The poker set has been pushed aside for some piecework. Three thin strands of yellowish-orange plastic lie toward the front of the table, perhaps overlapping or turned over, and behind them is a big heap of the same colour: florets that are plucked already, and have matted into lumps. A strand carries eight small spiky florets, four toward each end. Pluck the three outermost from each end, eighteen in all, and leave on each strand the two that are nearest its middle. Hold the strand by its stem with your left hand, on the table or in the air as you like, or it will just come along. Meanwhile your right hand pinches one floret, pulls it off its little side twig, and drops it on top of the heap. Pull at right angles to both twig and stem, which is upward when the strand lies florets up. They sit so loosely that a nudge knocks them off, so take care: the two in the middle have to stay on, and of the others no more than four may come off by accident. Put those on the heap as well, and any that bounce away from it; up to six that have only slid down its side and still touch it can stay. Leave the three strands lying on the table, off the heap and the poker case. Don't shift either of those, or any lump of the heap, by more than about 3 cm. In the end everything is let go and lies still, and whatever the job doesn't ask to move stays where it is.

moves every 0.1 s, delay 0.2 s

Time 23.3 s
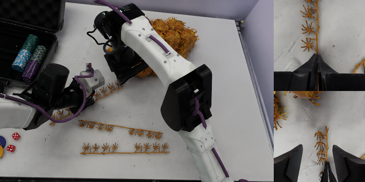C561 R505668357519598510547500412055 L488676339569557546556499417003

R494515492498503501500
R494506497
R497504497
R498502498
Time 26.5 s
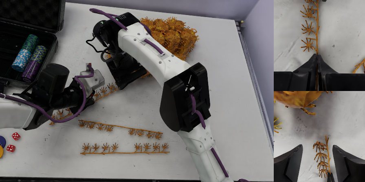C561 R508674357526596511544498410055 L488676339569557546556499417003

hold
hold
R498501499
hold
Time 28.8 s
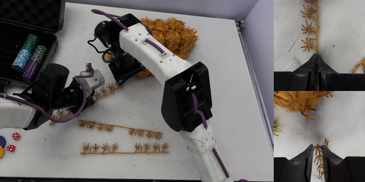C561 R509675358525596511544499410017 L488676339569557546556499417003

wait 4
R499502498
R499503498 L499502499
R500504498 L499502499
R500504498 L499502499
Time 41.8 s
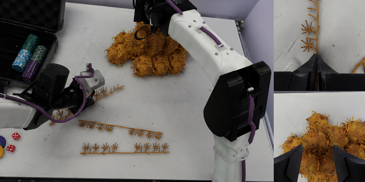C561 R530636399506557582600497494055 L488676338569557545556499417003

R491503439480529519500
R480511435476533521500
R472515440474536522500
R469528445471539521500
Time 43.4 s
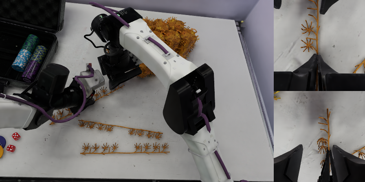C561 R499670352508600505545501411055 L488676339569556546556500417003

R493513494497501502500
R496511494497501501500
R496506495497500501500
R496505495
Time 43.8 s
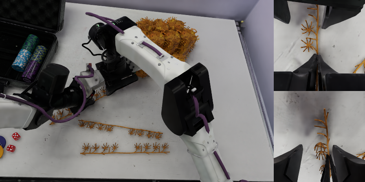C561 R498674351508600504544500410055 L488676339569556546556500417003

R496505494497500501500
R496505494497500501500
R497505495
R498505496
R500504497
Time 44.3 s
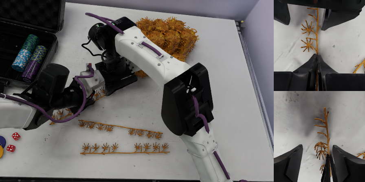C561 R497674350507600503544500410055 L488676339569556546556500417003

hold
hold
hold
hold
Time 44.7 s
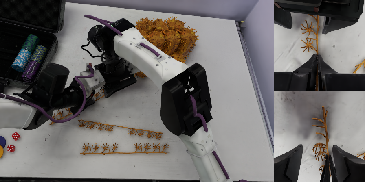C561 R496676349507600501544498410055 L488676339569556546556500417003

R501501500
R501503499
R500502500
R500501500
R498498502502500501486
R498498502502500501486
R498497502501500501489
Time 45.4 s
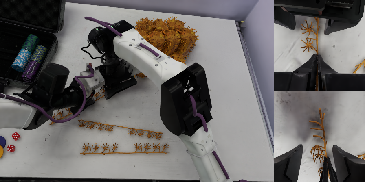C561 R497677349508600500544497410052 L488676339569556546556500417003

R498495503
R498495502
R498495502
R498495502502500501469
R498495502502500501469
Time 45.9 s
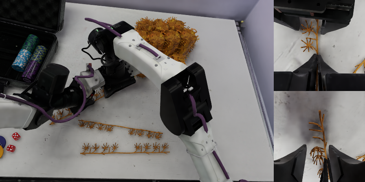C561 R497678349508600500544497410041 L488676339569556546556500417003

R498495502502500501477
R499495503501500501485
R499495503501500501485
R499495503501500501485
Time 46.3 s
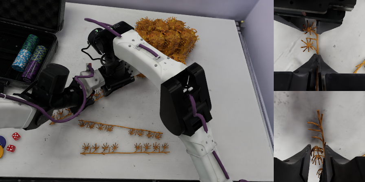C561 R497678348508600500544496410025 L488676339568557546556500417003

R499493503
R499490502
R499487502
R499484502
R500481502
R501478501 L500503498
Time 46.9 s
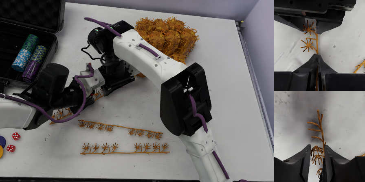C561 R497676349509600501544497410025 L488675339569556547556500417003

R504474502501498501490 L499506496
R506470502501497501490 L498508495497500501497
R516459505503492499490 L497510495496500502497
R526450507505488497487 L496512494495500502497
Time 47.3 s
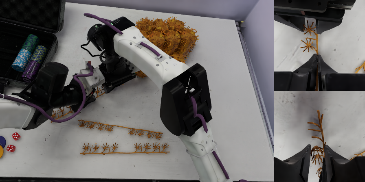C561 R498673350511599503545498411023 L489673340570553548555502417003

R541436515510482494490 L496513493495499503497
R558429521512478488492 L499504499
R567428532517474484492 L501496503
R569433540519470481492 L500494504503499499497
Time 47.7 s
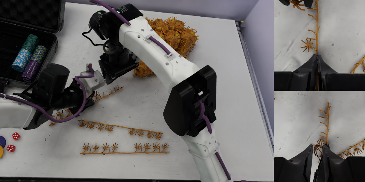C561 R501660353508599510553505415019 L488677338568558544555498417003

R566437548523468479490 L501493504503499499519
R560437557528466478490 L501492504503499499519
R556447565530465476490 L502487506504499498517
R553460571530464474490 L503481509505499498500
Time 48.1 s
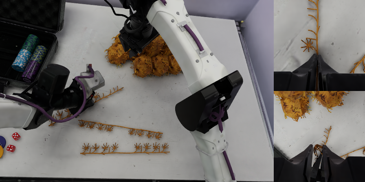C561 R516638366511593535572517433019 L488677338568558544555498417012

R548478574529466473490 L503479508505499498500
R543491578528467474490 L503478507504499498500
R533504572525472478490 L502474508504499498500
R524509565522476481490 L502470508504499498500
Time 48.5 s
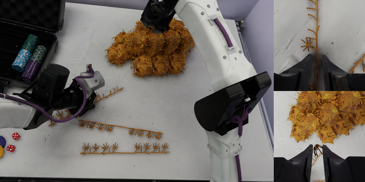C561 R530629382511580559592514463019 L487677337568559544555498417021

R513508548517482486490 L500470508502499501500
R504503534514486491490 L497470507501498504500
R500495523511491495490 L497468509497498512500
R501494516508494497490 L496469508492499519500
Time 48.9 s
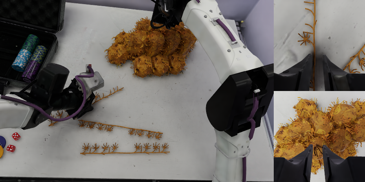C561 R538636396509569572599501486019 L486676335566564540556495417021

R503492511506497498490 L495472507487500527500
R504493509505498498490 L494479501482501533500
R504495507504498499490 L489497491476501540506
R504495507504499499490 L483510484471501544506
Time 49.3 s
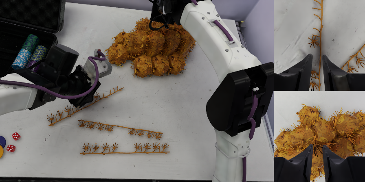C561 R537636399507566574600500490019 L487665340552577536558499418021

R504496506503499499490 L482517481471501543506
R505496504 L482517482473502540500
R504496502502500500538 L484515484479502532500
R502497500501500500538 L486512486484502524500
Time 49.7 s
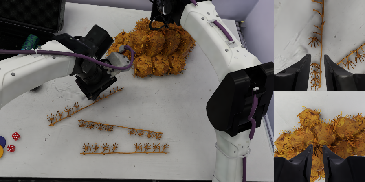C561 R538635400507564576600499492019 L488670340519597512557499418027

R500498499500500500532 L487502488491501515500
R499498499 L492494493496500509500
L496489498500500504500
L501489502
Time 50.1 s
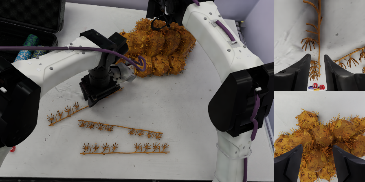C561 R539635401507564577600499492055 L484676336500600496556497417027

L503492503
L504492504503500500500
L504493504503500500500
L503495503
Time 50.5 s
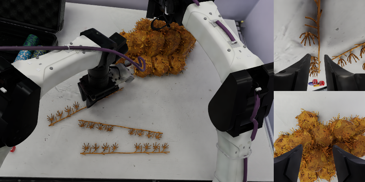C561 R539635401507564577600499492055 L484674336499600497556498417027

L501498501
hold
hold
R499502500
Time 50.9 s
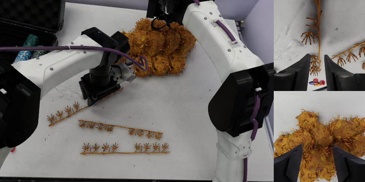C561 R539634401507563577600499492055 L484673336498600498555499417027

R499502500
hold
R500502501
R500503501
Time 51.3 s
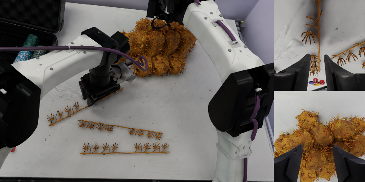C561 R539634400507564577600499492055 L484673336498600498556499417027

R500503501
R500503500
R500503500
R500503500
R500503500 L499505498501500499500
R500503500 L498511496
R500503500 L498514496
R500503500 L500512500
R500503500 L503506504503500497500
R500503501 L503505504503500497500
